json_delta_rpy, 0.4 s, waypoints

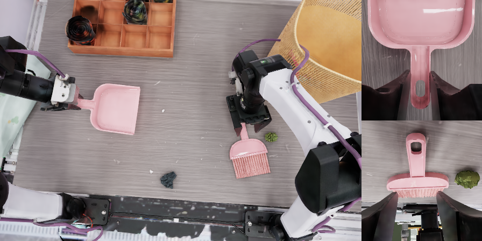R 277 -194 51, -24 -6 -97, 25 -97 0, 53. L 306 296 121, -2 -69 -72, -100 3 0, 25. Camera 161 -1 751, 18 1 -98, 7 -100 0

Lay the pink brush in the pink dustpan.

{"right": {"position": {"x": -2.4, "y": -2.0, "z": -1.8}, "rotation": {"roll": -0.5, "pitch": 2.1, "yaw": 0.8}, "grip": 0.59}, "left": {"position": {"x": -0.1, "y": -0.1, "z": -0.1}, "rotation": {"roll": -0.2, "pitch": 0.0, "yaw": 0.0}, "grip": 0.00}}
